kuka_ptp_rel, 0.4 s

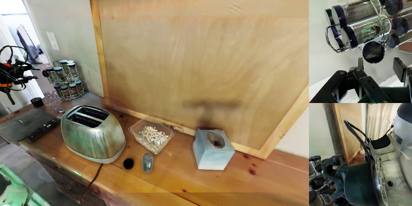R joints 0 -18 50 -145 -94 149 61, 430 366 219, 92 6 -39, -39 29 -87, 52. Camera 86 -565 546, 75 34 -57, 45 -89 5

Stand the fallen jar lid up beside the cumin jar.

PTP_REL {A1 -1.54, A2 3.29, A3 0.54, A4 1.54, A5 -2.59, A6 -1.18, A7 1.67}
GRIP(52.1)
